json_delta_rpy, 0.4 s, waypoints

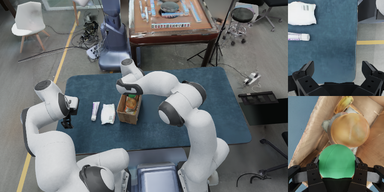R 533 123 146, 0 -1 -100, -29 96 -1, 51. L 260 452 302, -2 -2 -100, -100 -2 2, 85. Camera -189 39 1192, 55 0 -83, -4 -100 -2

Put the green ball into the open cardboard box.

{"right": {"position": {"x": 0.1, "y": 0.1, "z": -6.1}, "rotation": {"roll": 0.1, "pitch": 0.0, "yaw": 0.0}, "grip": 0.12}}
